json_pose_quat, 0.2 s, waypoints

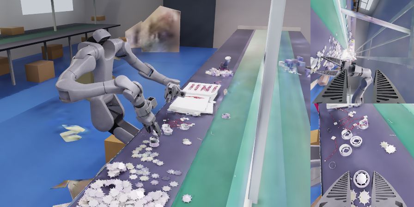R 429 -221 77, 15 48 -86, 95 -31 -1, 64. L 452 -41 247, 20 -96 18, 17 22 96, 79. Camera 967 -1663 813, -33 88 -34, 94 35 0
{"right": {"position": [0.429, -0.221, 0.077], "rotation": [0.155, -0.782, -0.566, -0.208], "gripper": 0.064}, "left": {"position": [0.452, -0.041, 0.247], "rotation": [0.769, 0.626, 0.129, -0.003], "gripper": 0.079}}

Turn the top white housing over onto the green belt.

{"right": {"position": [0.430, -0.223, 0.077], "rotation": [0.153, -0.782, -0.567, -0.208]}, "left": {"position": [0.452, -0.041, 0.250], "rotation": [0.771, 0.624, 0.129, -0.004], "gripper": 0.078}}
